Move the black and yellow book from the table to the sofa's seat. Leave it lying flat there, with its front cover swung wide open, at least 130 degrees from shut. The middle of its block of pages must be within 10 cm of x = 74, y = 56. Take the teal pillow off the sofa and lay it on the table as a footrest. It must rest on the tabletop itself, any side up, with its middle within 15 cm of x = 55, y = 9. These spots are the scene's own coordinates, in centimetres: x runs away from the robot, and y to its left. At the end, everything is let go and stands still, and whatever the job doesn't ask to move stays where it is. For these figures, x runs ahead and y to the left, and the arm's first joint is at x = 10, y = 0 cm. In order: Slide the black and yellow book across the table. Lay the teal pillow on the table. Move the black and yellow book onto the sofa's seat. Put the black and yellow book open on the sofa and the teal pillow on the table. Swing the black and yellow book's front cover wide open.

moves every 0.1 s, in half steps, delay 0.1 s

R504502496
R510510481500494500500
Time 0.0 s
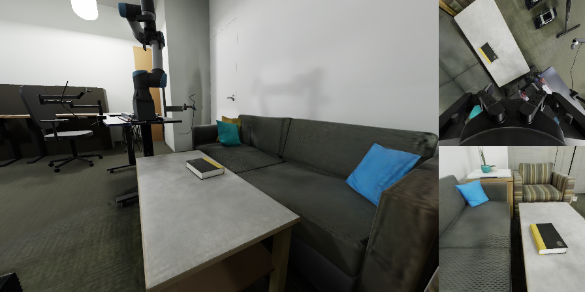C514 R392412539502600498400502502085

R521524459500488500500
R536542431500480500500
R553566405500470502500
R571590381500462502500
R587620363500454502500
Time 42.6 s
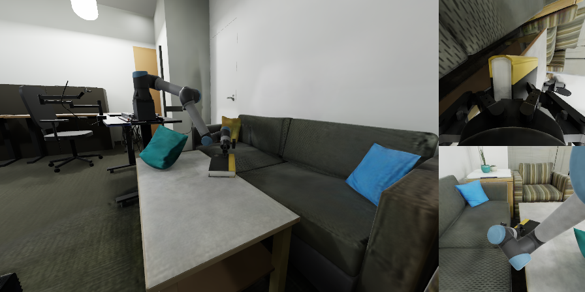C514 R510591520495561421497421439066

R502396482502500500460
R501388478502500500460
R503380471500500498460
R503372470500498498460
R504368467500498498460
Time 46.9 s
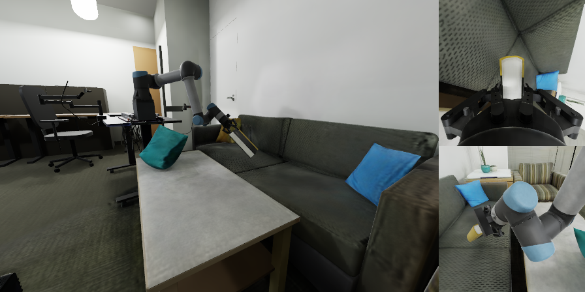C514 R534551569569568475564427476044

R497506525500488498490
R496508515500494500490
R495508511
R497510508
R497508506
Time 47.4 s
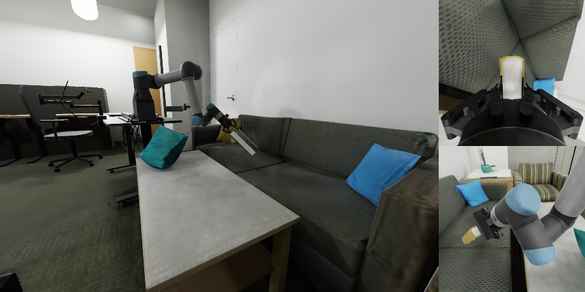C514 R534550573571567479564426481044

R498508504
R498504502
hold
hold
hold
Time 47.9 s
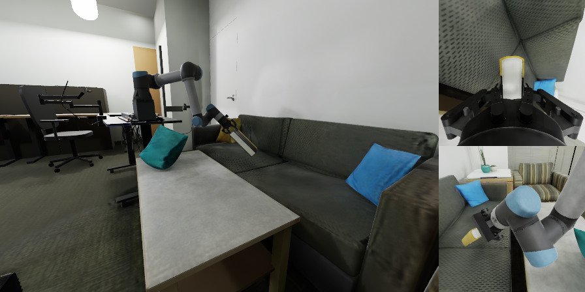C514 R534552573571567479565426481044

hold
R504540498
R504616498
R502656500
R500638500
R498598500
R498556500
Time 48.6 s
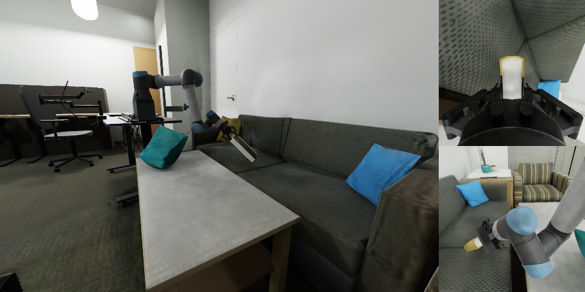C514 R534564573571567479565426481044

R500526500
R500512500
R502504500
hold
hold
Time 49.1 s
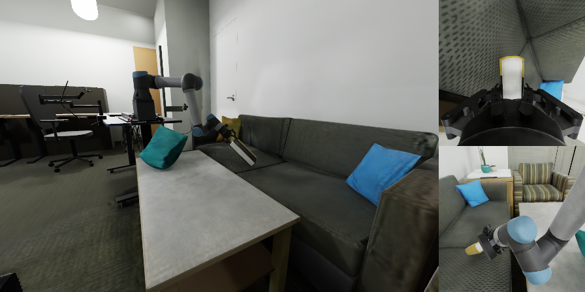C514 R534571573571567479565426481044

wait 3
R500500500
R500502500
R500504498
R500506498
R500508500
R500510500
R498512500
R498512500
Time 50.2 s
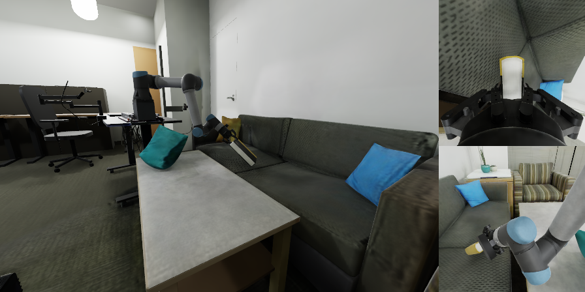C514 R534572573571567479564426481044

R498512500
R498512500
R500512498
R500512498
R500512498
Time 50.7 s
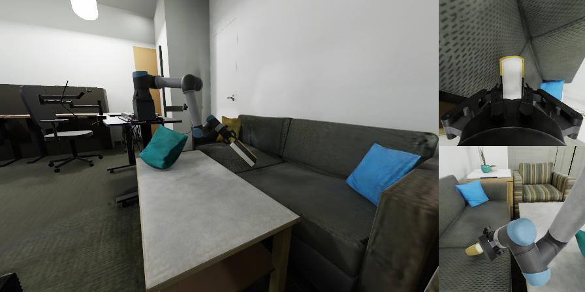C514 R534573573571567479564426481044

R498512500
R498512500
R498512500
R498512498
R498512498
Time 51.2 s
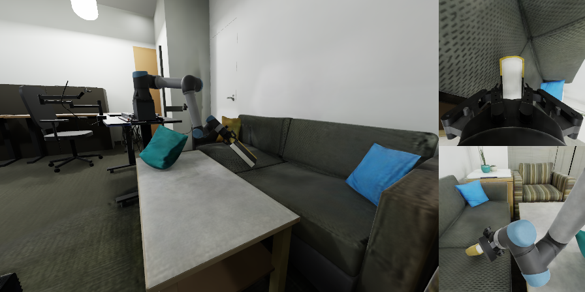C514 R534574573571567479564426481044

R498512498
R498512500
R498512500
R498512500
R498512498
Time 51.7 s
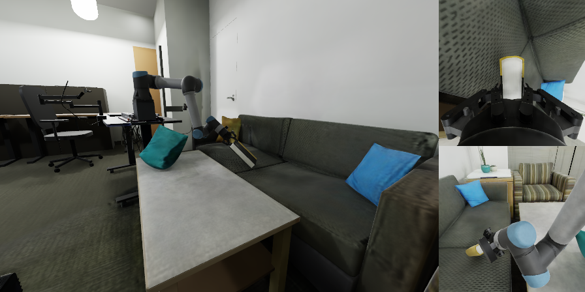C514 R534575573571567479564426481044

R498514498
R498514498
R500514498
R500500500
R500500500
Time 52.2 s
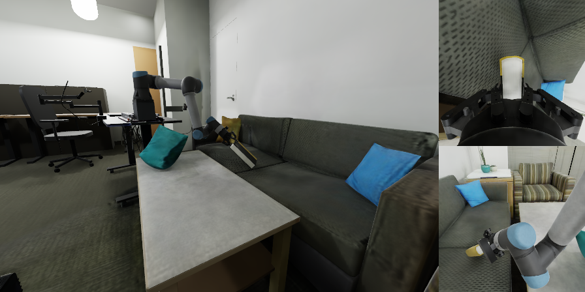C514 R534576573572567479564425482044

hold
hold
R500500500500500500540
R500500500500500500540
R500500500500500500540
R500500500500500500540
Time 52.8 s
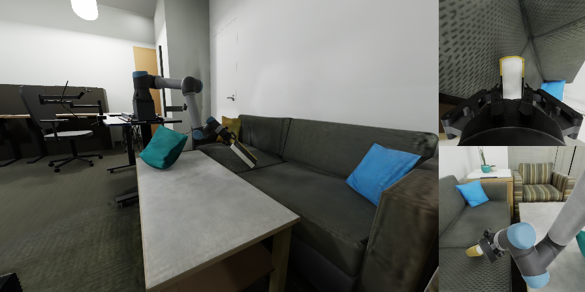C514 R534576573572567479564425481044

R500500500500500500539
R500500500500500500525
R500500500500500500511
hold
hold
